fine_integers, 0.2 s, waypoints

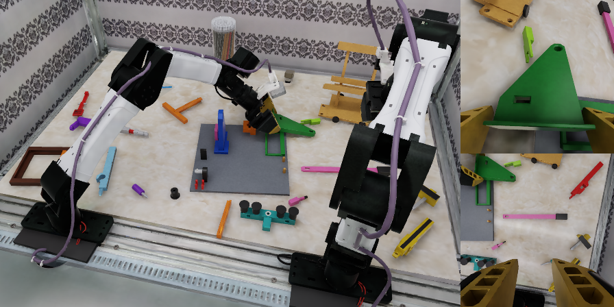R 234 -335 247, 41 6 -91, 18 -98 1, 34. L 446 -103 27, 5 -76 -64, -95 -23 20, 92. Camera -433 -181 755, 69 17 -70, 23 -97 -1
23351,-33532,24745,-30317,-2747,-6601,3399,44644,-10315,2717,19328,-13803,6967,9234

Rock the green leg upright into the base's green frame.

23350,-33532,24744,-30318,-2747,-6600,3518,44646,-10314,2716,19330,-13802,6967,5252
